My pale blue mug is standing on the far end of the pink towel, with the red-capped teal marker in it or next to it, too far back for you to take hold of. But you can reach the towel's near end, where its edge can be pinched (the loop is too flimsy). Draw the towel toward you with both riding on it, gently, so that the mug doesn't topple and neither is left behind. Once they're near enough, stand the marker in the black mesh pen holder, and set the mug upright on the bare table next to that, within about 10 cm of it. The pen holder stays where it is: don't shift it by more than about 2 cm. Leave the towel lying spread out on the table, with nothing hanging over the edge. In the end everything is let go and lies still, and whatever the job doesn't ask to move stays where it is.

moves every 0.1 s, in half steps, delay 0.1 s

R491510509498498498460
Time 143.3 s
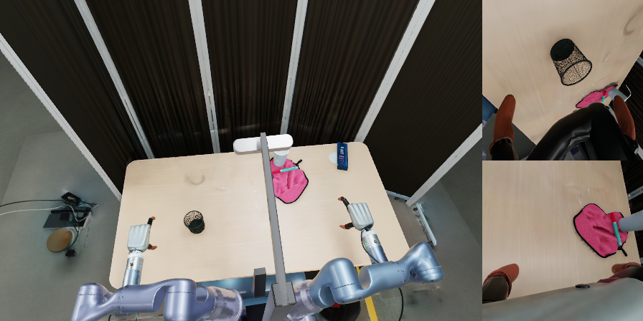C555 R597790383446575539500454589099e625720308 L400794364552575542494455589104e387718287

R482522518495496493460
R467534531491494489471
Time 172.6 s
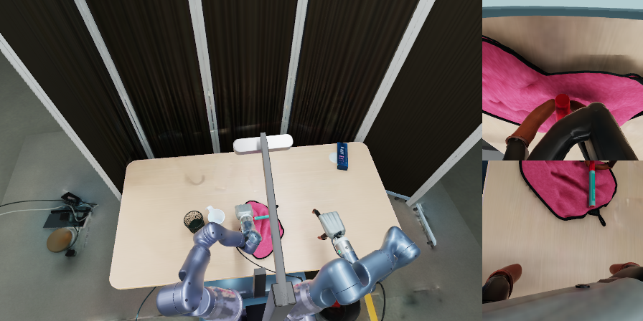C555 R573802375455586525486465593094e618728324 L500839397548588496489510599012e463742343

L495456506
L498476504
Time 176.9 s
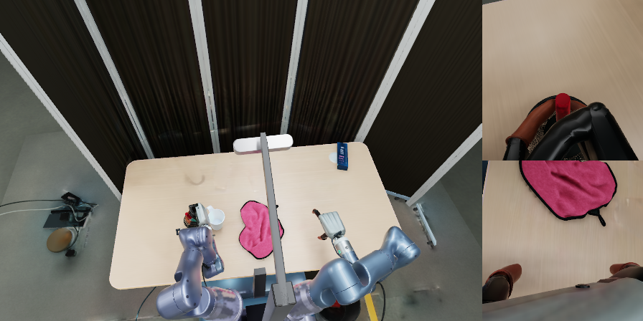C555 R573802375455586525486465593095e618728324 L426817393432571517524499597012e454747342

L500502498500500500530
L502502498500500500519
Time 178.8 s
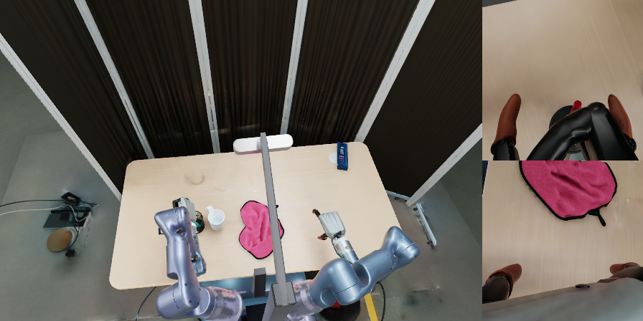C555 R573802375455586525486465593095e618728324 L419790386450584522524489597094e438723349

hold
hold
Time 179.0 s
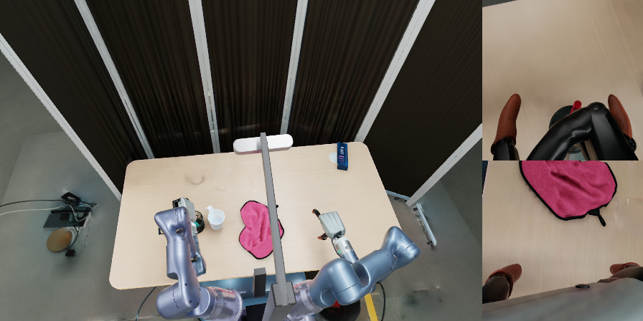C555 R573802375455586525486465593095e618728324 L419790386450584522524489597094e438723349

hold
hold
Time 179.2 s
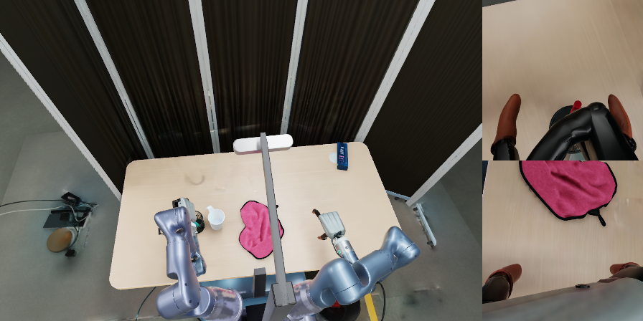C555 R573802375455586525486465593095e618728324 L419790386450584522523489597094e438723349

hold
hold
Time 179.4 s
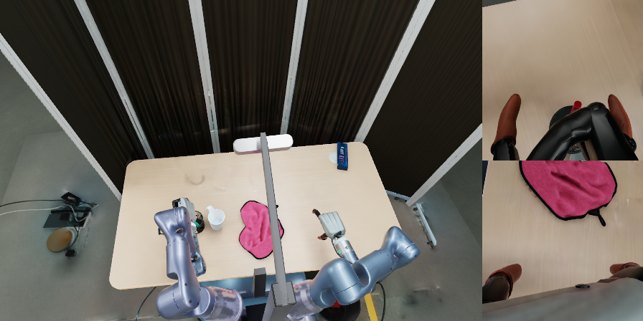C555 R573802375455586525486465593095e618728324 L419790386450584522523489597094e438723349

hold
hold
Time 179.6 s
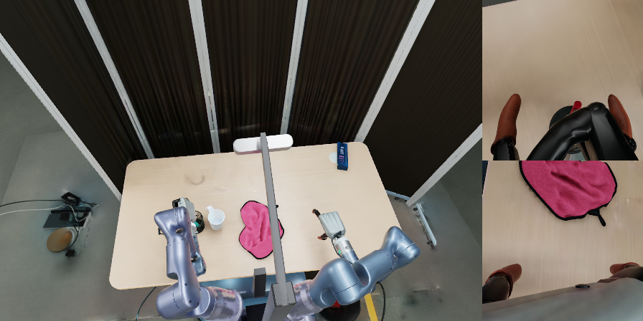C555 R573802375455586525486465593095e618728324 L419790386450584522523489597094e438723349

hold
hold
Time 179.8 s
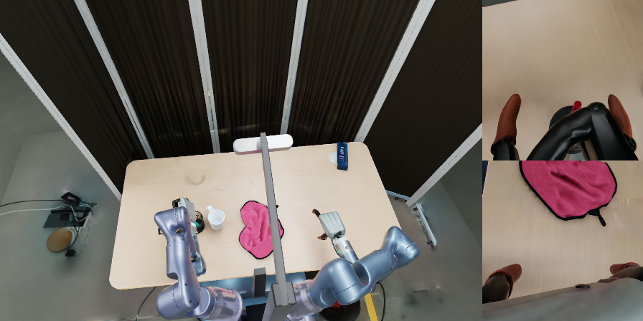C555 R573802375455586525486465593095e618728324 L419790386450584522523489597094e438723349

hold
hold
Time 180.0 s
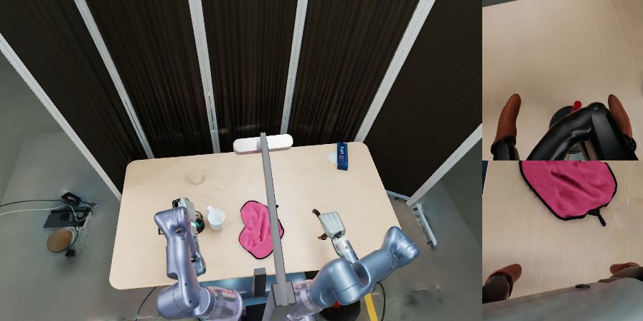C555 R573802375455586525486465593095e618728324 L419790386450584522523489597094e438723349

done
